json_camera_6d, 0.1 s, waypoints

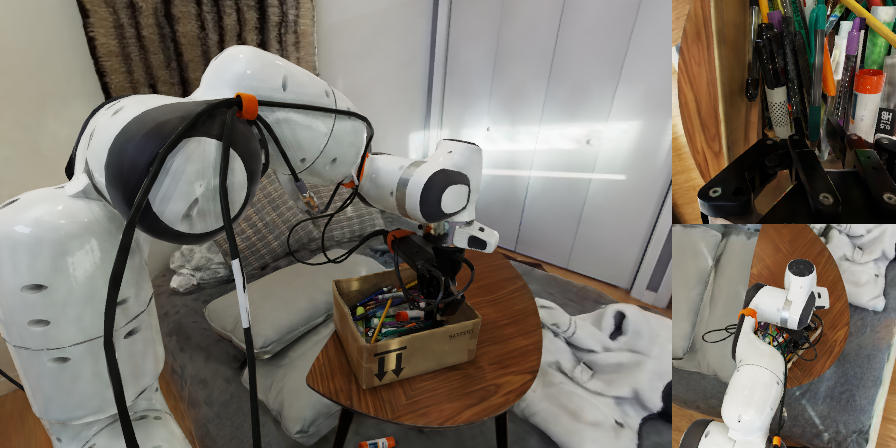R 193 188 722, -6 95 31, -28 -31 91, 22. Camera 566, -3 -89 -45
{"arm": {"position": [0.193, 0.188, 0.722], "rotation": [-0.958, 0.035, -0.284, -0.280, -0.313, 0.908], "gripper": 0.022}}

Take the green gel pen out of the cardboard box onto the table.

{"arm": {"position": [0.194, 0.191, 0.724], "rotation": [-0.960, 0.048, -0.276, -0.277, -0.325, 0.904], "gripper": 0.021}}
